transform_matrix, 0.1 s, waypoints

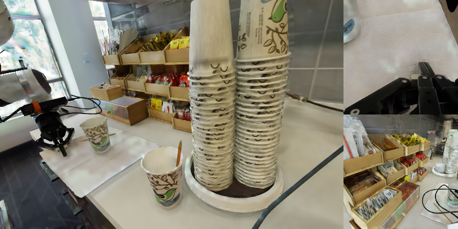R 299 138 15, -9 -74 -67, -99 12 0, 1. Camera 203 -516 329, 66 64 -39, 65 -75 -12
matrix: -0.083 -0.992 -0.093 0.299 -0.660 0.124 -0.741 0.138 0.746 0.000 -0.665 0.015; gripper: 0.001

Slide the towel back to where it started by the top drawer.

matrix: -0.085 -0.991 -0.100 0.320 -0.663 0.132 -0.737 0.118 0.744 0.004 -0.669 0.013; gripper: 0.000
